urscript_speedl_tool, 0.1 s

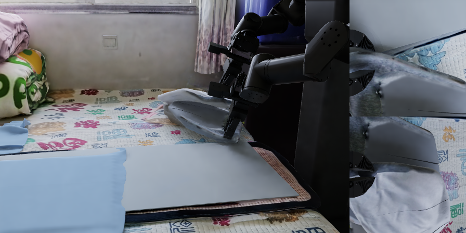R 180 327 1359, -37 91 19, -1 -20 98, 10. L 195 435 1190, -22 89 40, 22 -36 91, 33. Camera 494, 0 30 95, 100 0 0

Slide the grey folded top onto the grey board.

speedl(in_tool([0.000, 0.000, 0.000, 0.00, 0.00, 0.00]), a=5) # right
rq_move(255) # right
speedl(in_tool([0.006, 0.008, -0.013, 0.02, -0.01, 0.01]), a=5) # left
rq_move(239) # left
